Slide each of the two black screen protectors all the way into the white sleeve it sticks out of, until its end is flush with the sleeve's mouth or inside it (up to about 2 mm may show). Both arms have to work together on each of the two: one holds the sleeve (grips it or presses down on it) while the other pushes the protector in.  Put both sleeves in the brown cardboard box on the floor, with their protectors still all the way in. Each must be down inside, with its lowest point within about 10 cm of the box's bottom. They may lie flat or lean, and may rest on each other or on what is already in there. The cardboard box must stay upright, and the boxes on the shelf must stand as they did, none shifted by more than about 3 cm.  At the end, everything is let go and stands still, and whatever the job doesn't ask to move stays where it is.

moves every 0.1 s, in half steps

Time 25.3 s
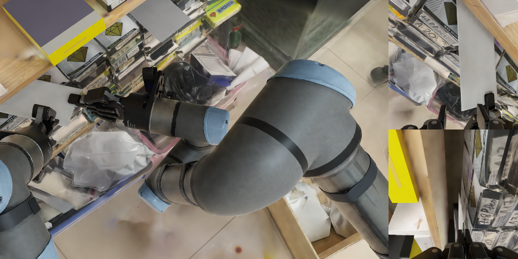C567 R435705354402500520500600500005 L428696331497580560522442579040

R678488462 L492464426500500500540
R685492461 L496480454500500500540
R687492459 L500490473500500500538
R687494459 L501496486500500500524
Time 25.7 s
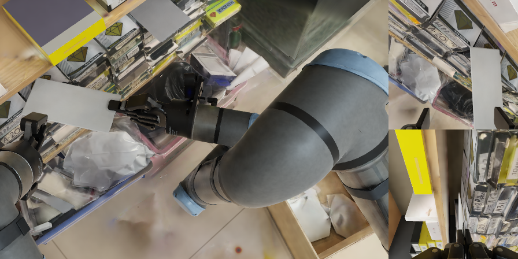C567 R456704350402500520500600500005 L427693324497580560522442579078

R690500464501500496496 L502500492500502500510
R691506468500498492496 L503500497500502500508
R695522481502494480496 L503500497
R694536492504490472496
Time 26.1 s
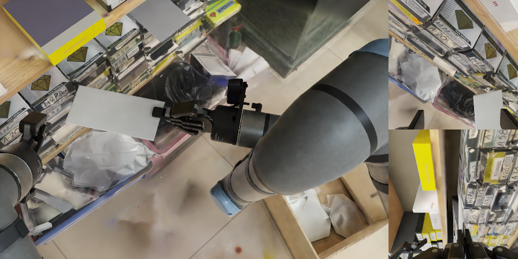C567 R479705347402504519504600500005 L427693324497580560523442578087

R689556509504486462496
R684570522504482454496
R669576531505480450496
R658578535505480448496
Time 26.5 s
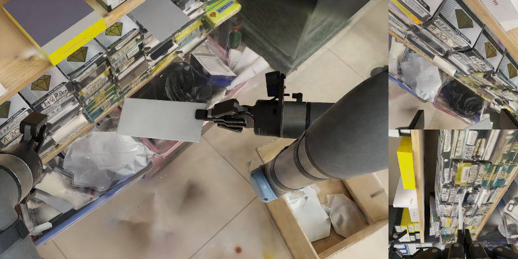C567 R501713349403522513522597503005 L427693323497580560523442578087

R646576536505480450496
R638574534504480452496
R633574536504480452496
R633576536505480450496
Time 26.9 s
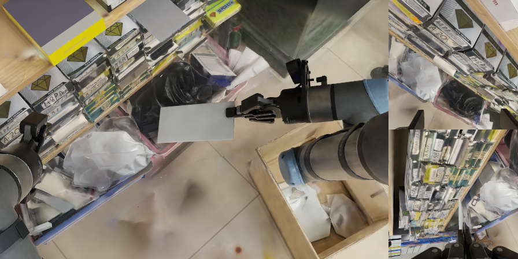C567 R518722355409542506542590508005 L427693323497580560523442578087

R643582538506478446496
R653586542507478442496
R664594546507476438496
R674598549506474434496
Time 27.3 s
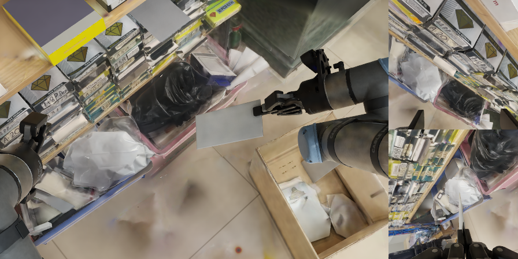C567 R535733360422562501561578514005 L427693323497580560523442578087

R679600552507472432496
R683602553507472430496
R684602555508472428496
R686602557508472428496
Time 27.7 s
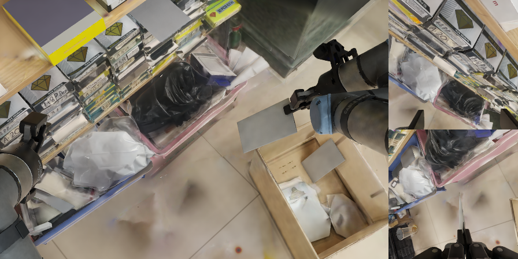C567 R557745367443582496579556525005 L427693324497580560523442578087

R688606558506472428496
R688606558506474428496
R680602556505474431496
R674596555506476434496
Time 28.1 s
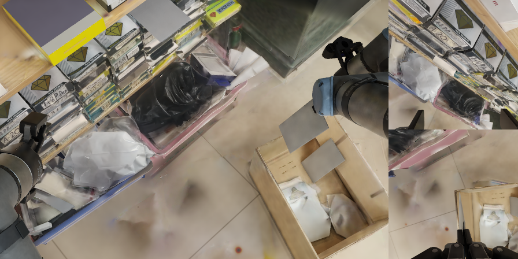C567 R579758374470595494589530535005 L427693324497580560523442578087

R645582546504480444496
R622568539504482454496
R582546526503488468496
R551528517502492480496
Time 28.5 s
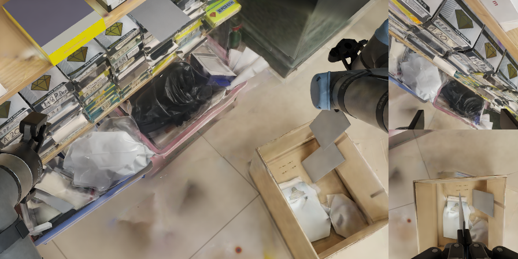C567 R594766379491599494590511542005 L427693324497580560523442578087

R528516510500496490496
R513508505
R505504503
hold
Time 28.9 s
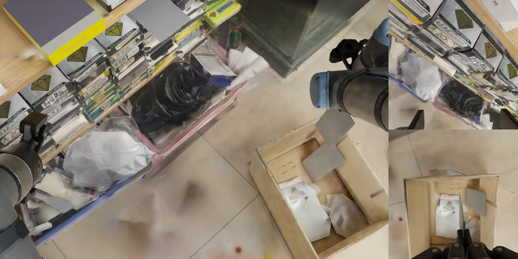C567 R597768380494600494590508543005 L427693324497580560523442578087

hold
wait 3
R498522500
R500542500502498500496
R502586500
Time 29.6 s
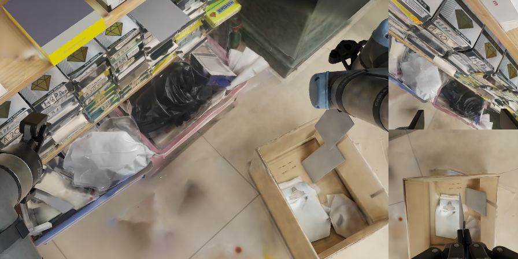C567 R597770380494600494590508544005 L427693324497580560523442578087

R502624500
R502656498500496500496
R502676498
R502684500
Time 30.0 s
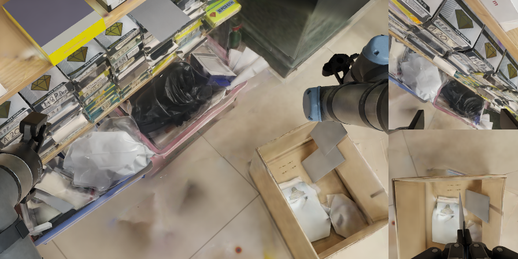C567 R597787380494600494589508545005 L427693324497580560523442578087

R500688500
R500690500
R500690498
R500692498
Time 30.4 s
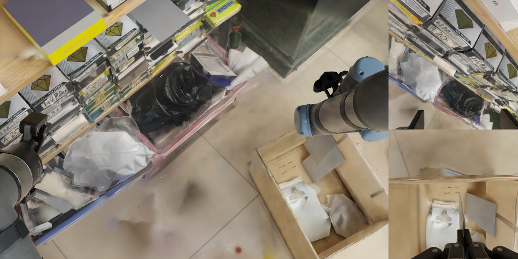C567 R597809380494600494589508545005 L427693324497580560523442578087

R500692498
R500676498
R500660498
R500628498
